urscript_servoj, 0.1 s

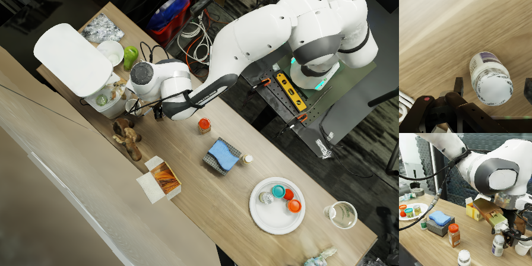R joints -6 32 -18 -102 12 132 -4, 609 -246 79, 0 1 -100, 44 90 1, 66. Camera 677 96 1165, -12 -15 -98, -78 62 0
servoj([-0.1114, 0.5534, -0.3081, -1.7818, 0.2077, 2.3054, -0.0662])
rq_move(50)

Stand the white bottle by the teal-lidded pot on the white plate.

rq_move(173)
